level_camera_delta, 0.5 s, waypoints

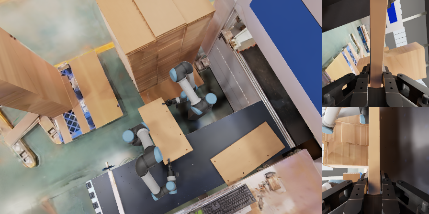R 82 1871 -165, -10 32 94, 14 94 -30, 18. L 34 2080 464, -96 6 -27, -14 -95 30, 17. Camera 1941, 0 98 20, 100 0 0

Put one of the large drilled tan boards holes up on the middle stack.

R555413603514490508482 L493335613514502505483
